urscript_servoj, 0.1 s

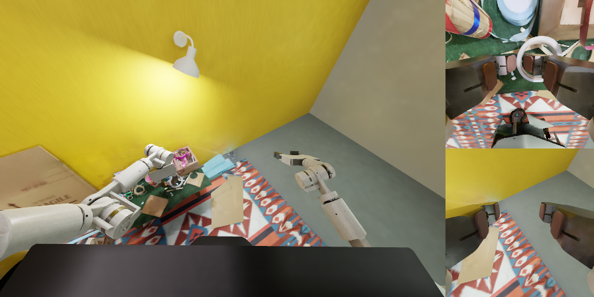R joints 110 -89 71 81 -9 -55 -157, 713 -425 265, 72 -1 -69, -3 -100 -2, 101. L joints -116 -95 115 -49 -3 71 -53, 586 380 50, 8 4 -100, 47 -88 0, 21. Torso joints 145. Base. Camera 64 2 1090, 64 0 -77, 1 -100 1
servoj([1.9145, -1.5476, 1.2387, 1.4089, -0.1645, -0.9669, -2.7414]) # right
rq_move(0) # right
servoj([-2.0268, -1.6541, 1.9990, -0.8565, -0.0532, 1.2418, -0.9307]) # left
rq_move(203) # left
set_torso([0.145])
set_base([0.000, 0.000, 0.0000])

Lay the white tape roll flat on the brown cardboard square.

servoj([-2.0172, -1.6472, 2.0036, -0.8778, -0.0557, 1.2474, -0.9315]) # left
rq_move(205) # left
set_base([0.000, 0.000, 0.0003])
